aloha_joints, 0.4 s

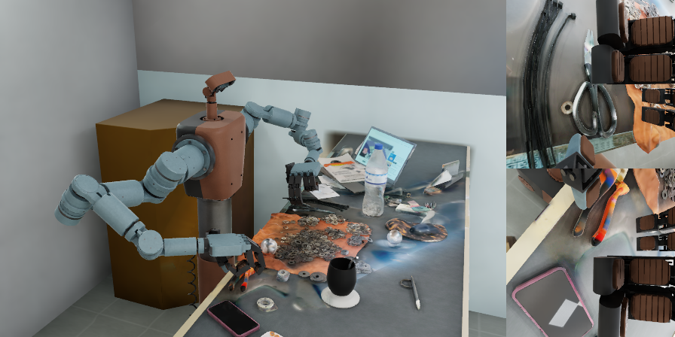R joints 141 21 2 109 -139 -45 29, 293 -476 63, 3 1 -100, -99 -14 -3, 68, tips -73 -65 114, -90 -144 119, -67 -157 116, -14 -82 62, 5 -92 52. L joints -147 -42 -26 112 39 33 81, 306 137 49, 9 0 -100, 38 -92 3, 81, tips -75 65 113, -91 159 115, -67 170 112, -12 83 61, 8 92 54. Torso joints 256. Base. Head -6 49. Camera 764 -1671 850, -32 88 -34, 94 34 0
[-2.559, -0.725, -0.454, 1.952, 0.688, 0.578, 1.422, 0.55, -0.075, 0.065, 0.113, -0.091, 0.159, 0.115, -0.067, 0.170, 0.112, -0.012, 0.083, 0.061, 0.008, 0.092, 0.054, 2.467, 0.361, 0.037, 1.907, -2.417, -0.790, 0.507, 0.47, -0.073, -0.065, 0.114, -0.090, -0.144, 0.119, -0.067, -0.157, 0.116, -0.014, -0.082, 0.062, 0.005, -0.092, 0.052, 0.256, 0.000, 0.000, 0.000, -0.098, 0.850]

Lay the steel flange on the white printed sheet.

[-2.588, -0.714, -0.473, 1.990, 0.727, 0.568, 1.333, 0.57, -0.075, 0.066, 0.113, -0.091, 0.158, 0.115, -0.067, 0.170, 0.113, -0.012, 0.082, 0.061, 0.008, 0.092, 0.054, 2.467, 0.361, 0.037, 1.907, -2.417, -0.790, 0.507, 0.49, -0.073, -0.065, 0.114, -0.090, -0.143, 0.119, -0.067, -0.156, 0.116, -0.014, -0.082, 0.062, 0.005, -0.092, 0.053, 0.256, 0.000, 0.000, 0.000, -0.100, 0.848]
